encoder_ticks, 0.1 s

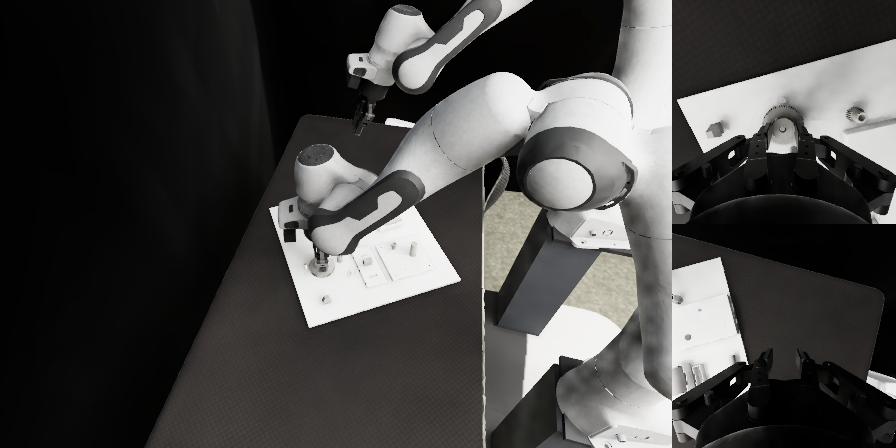R joints -36 19 28 -125 -1 157 -73, 626 -319 148, 29 10 -95, 32 -95 0, 33. L joints -19 35 4 -108 -4 142 -78, 611 81 39, -1 0 -100, 34 -94 0, 31. Camera 407 676 890, 18 -63 -75, -96 -27 0
1640,2265,2369,631,2037,3840,1216,33,1831,2446,2093,824,2001,3666,1165,31

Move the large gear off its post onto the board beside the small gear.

1640,2265,2369,631,2037,3840,1216,32,1826,2425,2099,822,2008,3644,1159,0
